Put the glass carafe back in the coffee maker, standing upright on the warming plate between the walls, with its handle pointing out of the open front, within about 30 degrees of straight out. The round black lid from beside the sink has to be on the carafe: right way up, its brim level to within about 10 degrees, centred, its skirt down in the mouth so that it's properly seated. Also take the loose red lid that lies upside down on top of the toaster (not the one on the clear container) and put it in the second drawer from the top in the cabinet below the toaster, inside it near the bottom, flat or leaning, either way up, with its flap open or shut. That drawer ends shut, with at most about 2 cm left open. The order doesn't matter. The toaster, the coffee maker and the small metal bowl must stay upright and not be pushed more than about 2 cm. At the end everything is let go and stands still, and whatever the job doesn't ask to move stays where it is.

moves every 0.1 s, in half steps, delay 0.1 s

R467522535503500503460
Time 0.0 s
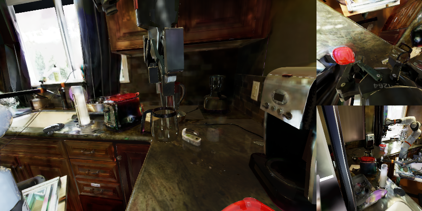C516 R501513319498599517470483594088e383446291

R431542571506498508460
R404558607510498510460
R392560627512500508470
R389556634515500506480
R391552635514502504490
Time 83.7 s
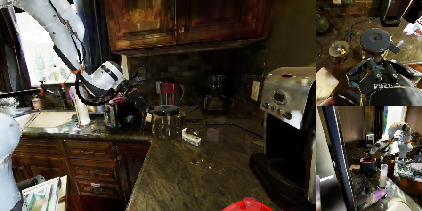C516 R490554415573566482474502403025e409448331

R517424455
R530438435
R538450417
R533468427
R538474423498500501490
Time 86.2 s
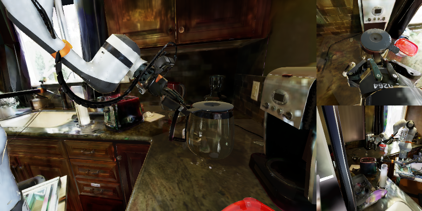C516 R526538355573564475467501406025e407444294

R542514463
R543520473
R542522482498496501490
R543522483
R540516488
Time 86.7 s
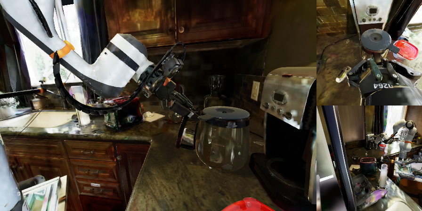C516 R532541347572565475467500406025e407444295

R542512492
R542508494
R542506494
R541506493
R539506494
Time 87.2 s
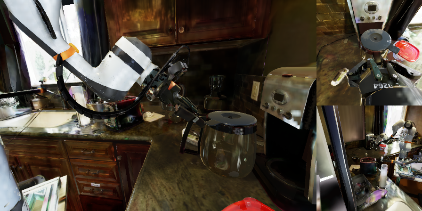C516 R535544344571565475467499406025e409444297

R538508493
R536506497
R533504499
R528500503
R525500505
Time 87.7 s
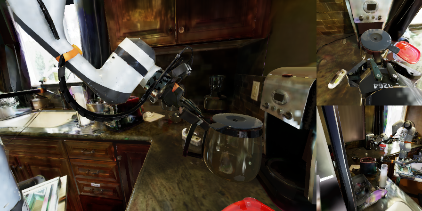C516 R537545342571565474467499405025e410444299

R525498505
R524498504
R521498504
R514500501
R507500502
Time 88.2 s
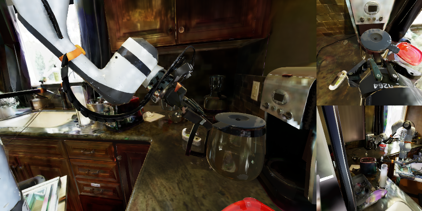C516 R539545342572565476468500405025e411444300

hold
hold
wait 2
R514502499499500498490
R531504500499500496490
R550506501498500494490
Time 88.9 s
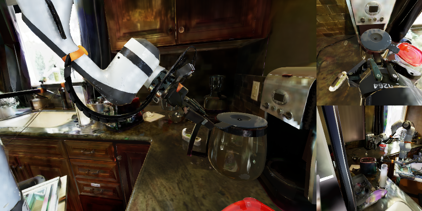C516 R541545343573564476468500405025e412444302

R561506502495500494490
R568506499496500495490
R573506498
R575504494
R576504489497500500490
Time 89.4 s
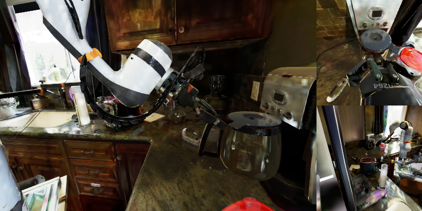C516 R551545342575562476469500405025e418446309

R575504488
R575506488
R575506488
R575504488
R572504488
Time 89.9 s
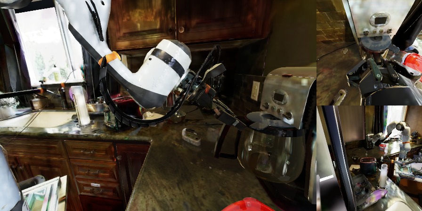C516 R563546340575561476469501405025e425448318

R568502489
R549502491
R543502493
R539500494
R535500492
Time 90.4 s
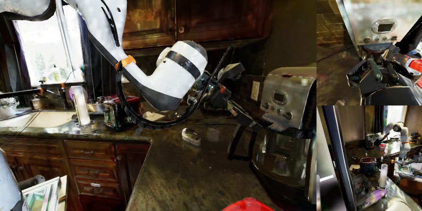C516 R572546337575561475469500405025e431452323

R532500492501502502490
R531500493
R528502493
R526502494
R521506494
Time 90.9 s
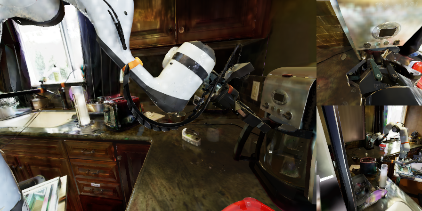C516 R577546336575561475468501405025e434454325

R516510495
R513510497
R509506498
R507502499
R506502498
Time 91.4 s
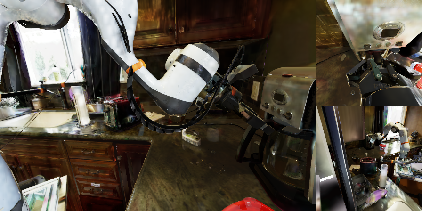C516 R579548336575561475469500405025e436455326

R506502498
R506502498
R504502499
hold
hold
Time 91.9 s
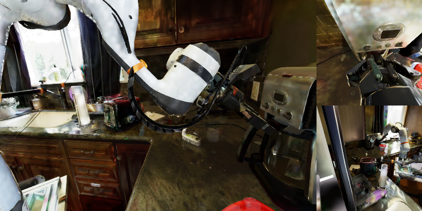C516 R579547335575562475468500405025e436455327

hold
hold
hold
R497502500501502502523
R497502500501502502523
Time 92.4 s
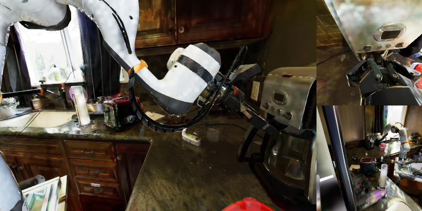C516 R580547335574562475468500405025e436456327

R497502500501500502523
R494506499500500503515
R490510498500500503506
R490510498
R492510496
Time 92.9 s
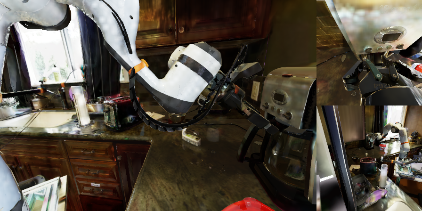C516 R580547336575562475468501405048e436456327

R492508496
R493506498
R494504499
hold
hold
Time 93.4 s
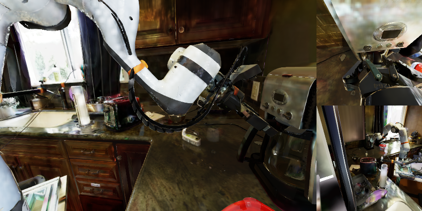C516 R580548336574563475468500405048e436455326

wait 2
R480482501502502499500
R463466502
R443450505504504499500
R428438507
R416436511
R410438516
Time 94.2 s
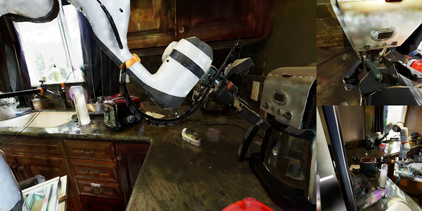C516 R574543337574563475466502406048e431452322

R407442522
R411448521496498501500
R421456517
R445468509
R457474504
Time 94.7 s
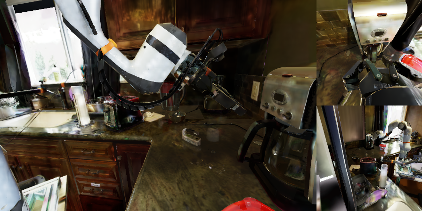C516 R561534343573564475466502406048e420446312

R464478501
R468478502
R471478503495498497500
R474480503495498497500
R478480502
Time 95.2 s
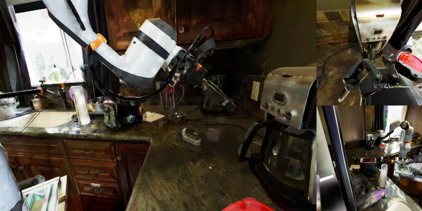C516 R555531344573564476467502406048e415445307

R480482501
R480480501
R483482501
R487484497
R492488496
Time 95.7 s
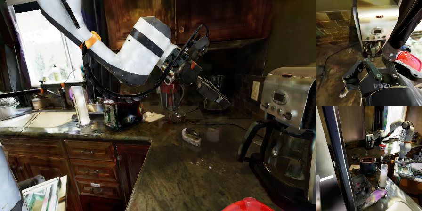C516 R552529346573564476467501406048e413444304

R495490494
R498492494
R498492494
R499492496
R499492496
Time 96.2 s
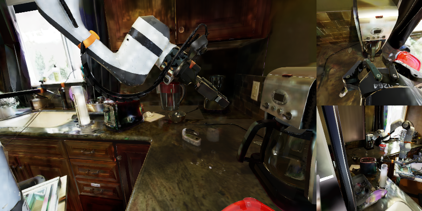C516 R551528346573563475467501405048e412444304

R500494497
hold
hold
hold
hold
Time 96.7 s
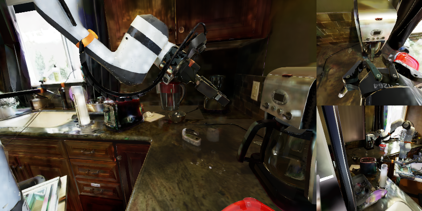C516 R551527345574562475468500405048e412444303

hold
hold
hold
hold
hold
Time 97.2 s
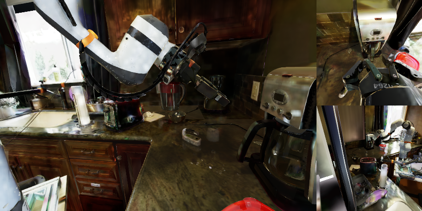C516 R551527345574562475467500405048e412444303

hold
hold
hold
hold
hold
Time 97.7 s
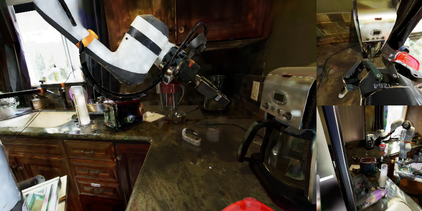C516 R551527345574562475467500406048e412444303

hold
hold
hold
hold
hold
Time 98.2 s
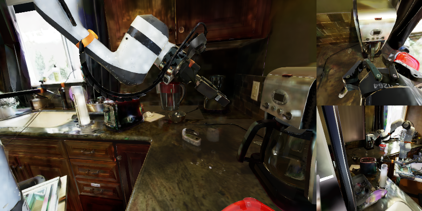C516 R551527345574562475467500406048e412444303

done
